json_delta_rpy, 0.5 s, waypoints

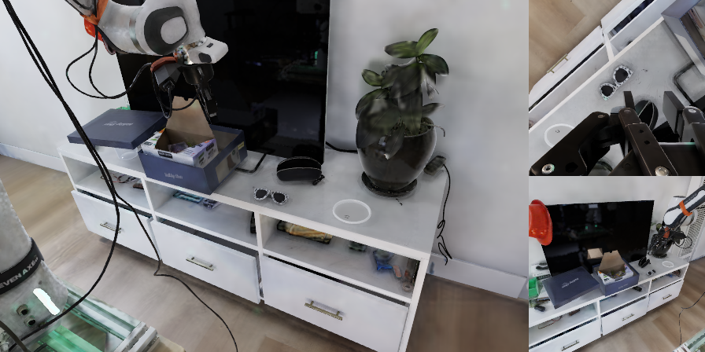R 563 -50 342, 18 -1 -98, 63 77 11, 33. Camera -140 -647 722, 71 45 -54, 49 -87 -7

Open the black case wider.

{"arm": {"position": {"x": 66.8, "y": -39.3, "z": -30.1}, "rotation": {"roll": 0.6, "pitch": -1.0, "yaw": -7.1}, "grip": 0.26}}
